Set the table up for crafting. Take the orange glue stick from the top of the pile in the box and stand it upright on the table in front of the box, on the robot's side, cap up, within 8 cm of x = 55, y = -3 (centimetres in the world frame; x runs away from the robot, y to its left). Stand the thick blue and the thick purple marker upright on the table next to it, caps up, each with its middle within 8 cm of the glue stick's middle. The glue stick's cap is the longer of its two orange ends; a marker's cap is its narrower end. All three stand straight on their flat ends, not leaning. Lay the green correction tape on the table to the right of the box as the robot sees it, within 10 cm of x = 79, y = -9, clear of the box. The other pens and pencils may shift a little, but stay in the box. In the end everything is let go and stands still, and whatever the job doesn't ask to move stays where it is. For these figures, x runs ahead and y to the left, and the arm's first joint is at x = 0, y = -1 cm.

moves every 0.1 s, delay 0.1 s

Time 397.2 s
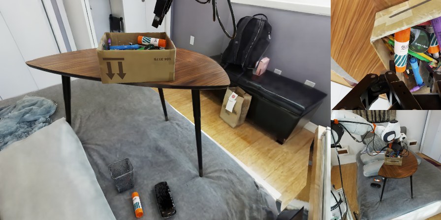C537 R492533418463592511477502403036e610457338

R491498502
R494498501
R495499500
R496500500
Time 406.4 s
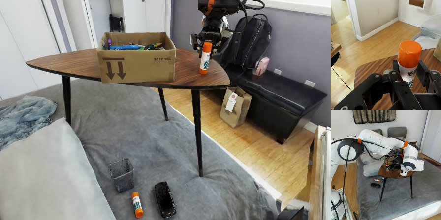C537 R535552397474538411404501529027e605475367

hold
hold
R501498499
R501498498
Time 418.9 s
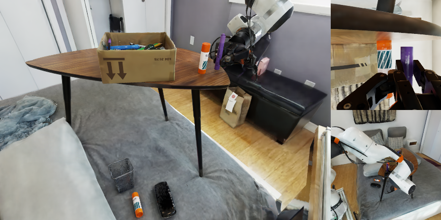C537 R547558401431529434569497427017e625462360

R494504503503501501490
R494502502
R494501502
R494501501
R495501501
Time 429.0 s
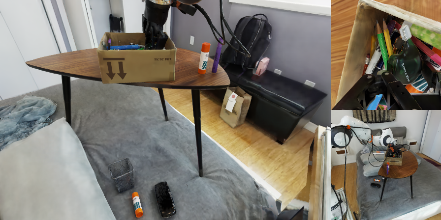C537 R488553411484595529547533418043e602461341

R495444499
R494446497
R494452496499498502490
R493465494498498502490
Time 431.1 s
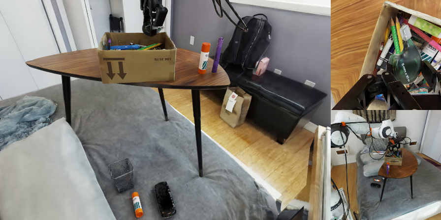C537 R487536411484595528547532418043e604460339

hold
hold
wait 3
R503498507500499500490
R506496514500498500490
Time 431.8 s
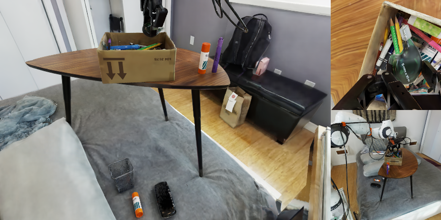C537 R487537411485595528547532418043e604460339

R515492530498494498490
R522489544497490496490
R529488560495484494490
R532489570493480492490
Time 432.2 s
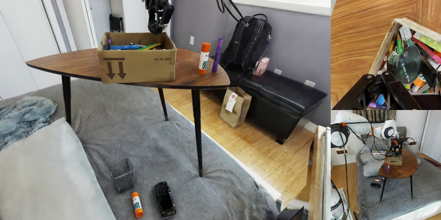C537 R493535419485596525554529421043e605460342

R531500574492477491490
R528510575491476490490
R517535558491476491490
R507556543491476491490
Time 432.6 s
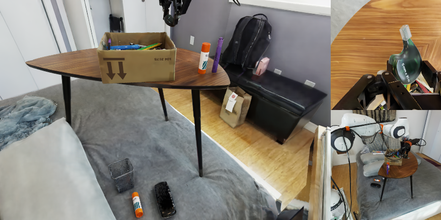C537 R506535440490599514573517433043e604465352

R496567523493481493490
R490569510495485495490
R489554504497491497490
R491539504500495499490
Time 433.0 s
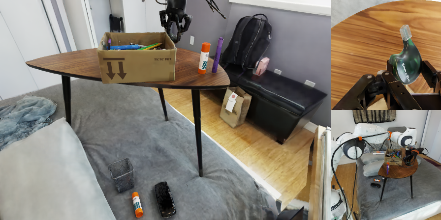C537 R509555447496600504585505447043e599475362

R493524506
R495515506
R496508505
R497504504
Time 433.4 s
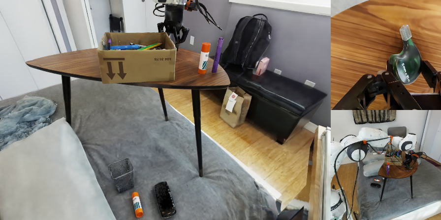C537 R507564447496600502586504450043e597479365

R498502504
R498501504
R498501503
R499501503
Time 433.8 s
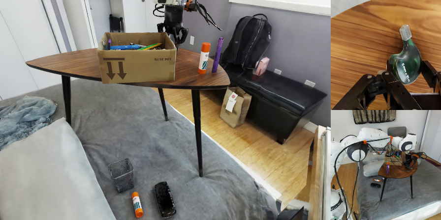C537 R507565448496600503586505450043e597479365

R500502502
hold
hold
hold
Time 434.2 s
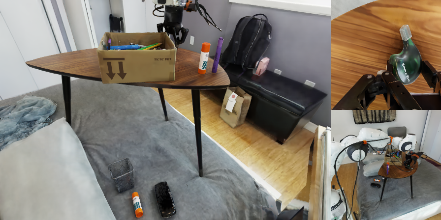C537 R507565448496600504587506450043e597479365

hold
hold
hold
hold
R501500501500501500516
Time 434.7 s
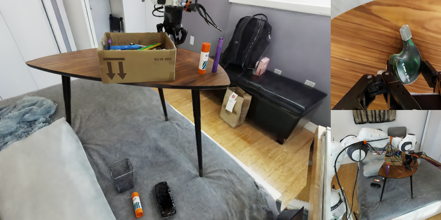C537 R507565448496600505587506451043e597479365

R501500501500501500516
R501500501500501500516
R501500500500501500510
R500493500
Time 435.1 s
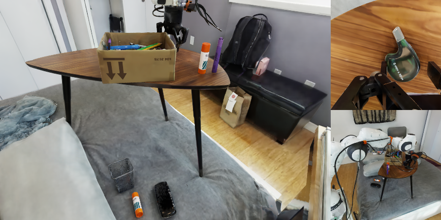C537 R507565448496600505587506451058e597479365

R500485500
R500466499
R500448499
R496431492
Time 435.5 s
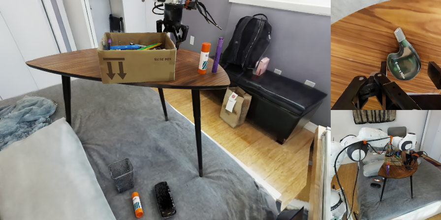C537 R506562449495600506586507450059e597479364

R490421485
R471438470496512505500
R455459458493524512500
R447483451490535518473
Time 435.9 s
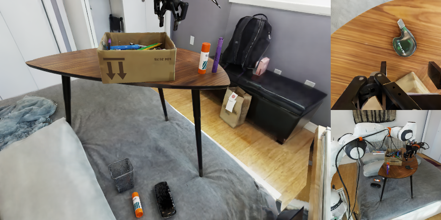C537 R502541446493599507583510445059e597476361

R446495450489541522473
R449501451489544524475
R454501450488545524486
R454499445489541521500
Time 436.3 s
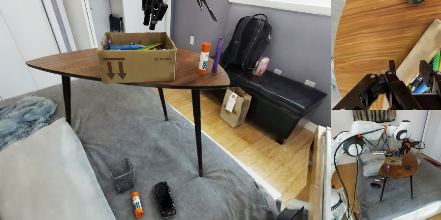C537 R482539434473596507550520416034e596473356

R453497442490536519500
R456497444492524512500
R460497449495513507500
R471497464497507503500
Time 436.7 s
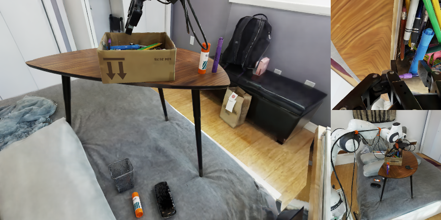C537 R465539417458590511516519403032e595470349

R479497478499504501500
R489499493
R494499501
R496499505
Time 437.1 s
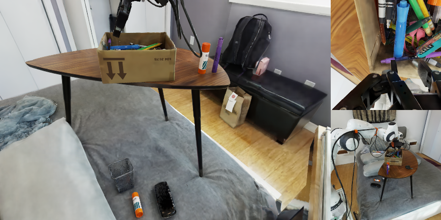C537 R459539408457590511511517402032e593470346

R497499505
R496499504
R496500502
R497500501
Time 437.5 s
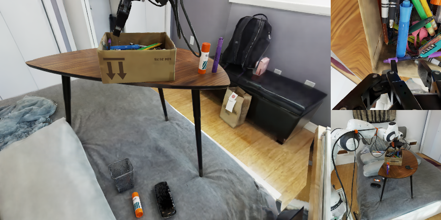C537 R459538410457590512510518402032e592470346

hold
hold
hold
R502500499
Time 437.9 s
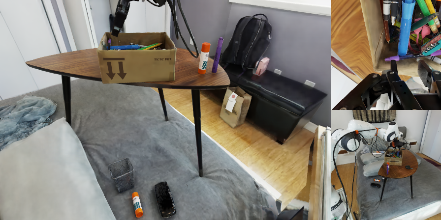C537 R458538410457589512510518402032e591471346

R503500499
R502500499
R502500499
hold
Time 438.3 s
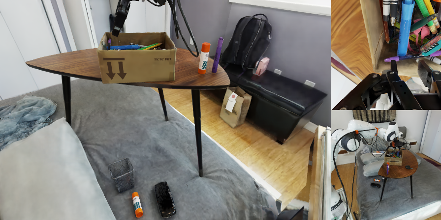C537 R458538410457590512510518402032e591471347

hold
R503505500
R505511501499499501500
R505524503499498502500
R505535505499497504500
R502537506500497504500
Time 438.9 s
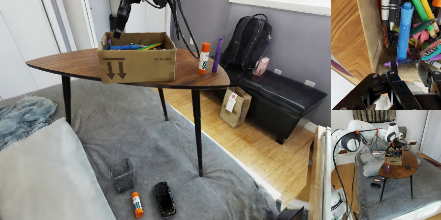C537 R459541410458590511510517402032e591472347

R501536505499497504500
R499526503499497504500
R498518501499497504500
R498509500499498505500
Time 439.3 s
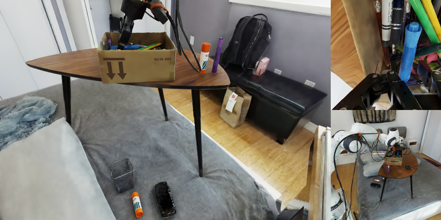C537 R460552413458590511511518402032e590473349

R498503499499498505500
R499502498499498504468
R500502498499498504468
R500502498499498504471
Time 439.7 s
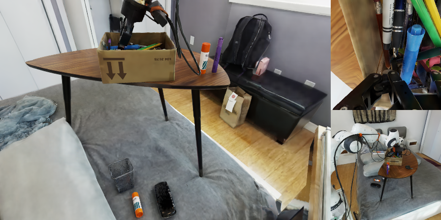C537 R459553413458590512511518402025e590474349

R500502498499498504481
R500502498499498503484
R500502498499498502484
R500502497499499501484
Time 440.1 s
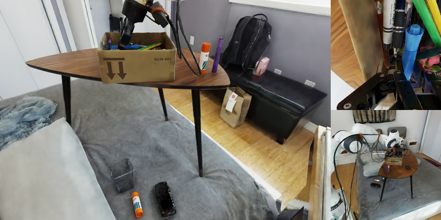C537 R459553413455589511512518402017e590474349

R500502497
R500502497
R500502497
R500502497
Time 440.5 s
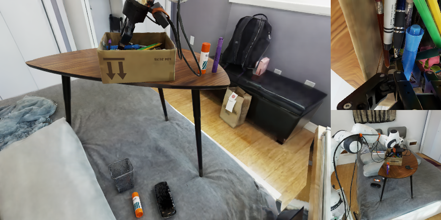C537 R459553413454588510512517402017e591473349

R503498498500500498490
R505493499
R513491500500500493490
R522490501501500489490
R532481503502500483490
R539473508504501478490
R533461510504502482490
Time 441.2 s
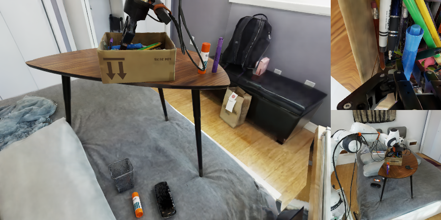C537 R464552411461592508516515402017e592472349

R523450510504503488490
R513452510504504493490
R510459510504504495490
R508472511504504496490
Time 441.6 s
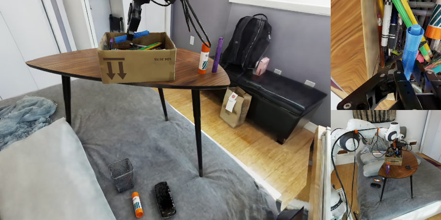C537 R469542411470595508519514403016e593470347

R507482511504504496490
R506488511504504496490
R506489511504504496490
R506489511504504496490
